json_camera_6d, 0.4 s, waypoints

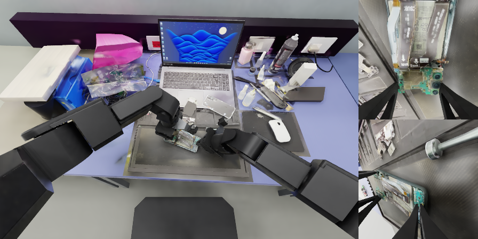R 78 95 631, -60 16 79, 70 58 41, 2. L -37 50 646, -1 50 86, -38 80 -47, 59. Base. Camera 616, 0 -50 -86
{"right": {"position": [0.078, 0.095, 0.631], "rotation": [0.395, -0.796, 0.459, 0.700, 0.584, 0.411], "gripper": 0.002}, "left": {"position": [-0.037, 0.050, 0.646], "rotation": [0.926, 0.332, -0.182, -0.378, 0.797, -0.470], "gripper": 0.059}, "base": [0.000, 0.000, 0.000]}

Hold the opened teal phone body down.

{"right": {"position": [0.079, 0.096, 0.633], "rotation": [0.398, -0.795, 0.459, 0.702, 0.585, 0.405], "gripper": 0.002}, "left": {"position": [-0.036, 0.054, 0.650], "rotation": [0.926, 0.331, -0.184, -0.379, 0.797, -0.470], "gripper": 0.054}, "base": [0.000, 0.000, 0.000]}
